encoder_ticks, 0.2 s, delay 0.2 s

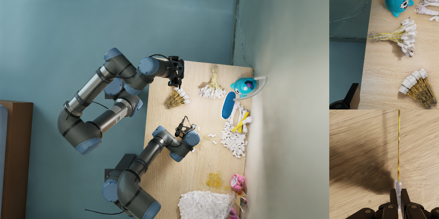R joints -41 -112 -112 -45 90 -108, 458 15 29, 1 0 -100, 40 92 0, 6. L joints -46 -54 -110 -85 70 40, 377 357 433, 49 -2 -87, -1 -100 1, 87. Camera 295 218 1995, 0 -3 -100, 100 1 0
1581,768,770,1533,3072,817,6,1526,1436,794,1086,2840,2498,87

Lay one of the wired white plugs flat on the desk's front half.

1610,777,754,1538,3074,777,4,1526,1436,794,1086,2840,2498,87
